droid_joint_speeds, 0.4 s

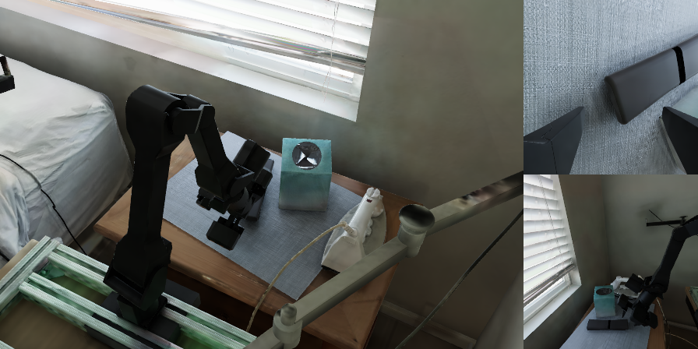R joints -8 110 33 14 -9 -92, 333 -20 53, 47 9 -88, 88 -8 46, 61. Camera -325 -394 934, 63 32 -71, 45 -89 0

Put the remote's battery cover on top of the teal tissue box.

[0.12, 0.16, 0.51, -0.74, 0.19, 1.96, 0.29]
